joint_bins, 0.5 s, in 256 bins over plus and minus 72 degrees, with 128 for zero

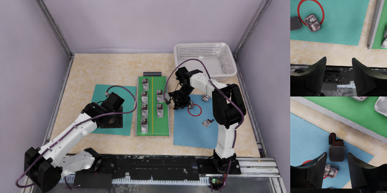R joints 22 115 83 -58 -20 -92, 337 -142 27, -14 32 -94, 92 40 0, 47. L joints -35 62 51 -60 -13 -34, 174 207 120, 38 0 -93, 2 -100 0, 55. Camera -157 25 954, 51 3 -86, 1 -100 -3

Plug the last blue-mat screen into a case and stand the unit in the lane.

128 125 135 118 128 129 139 128 128 128 128 128 128 160
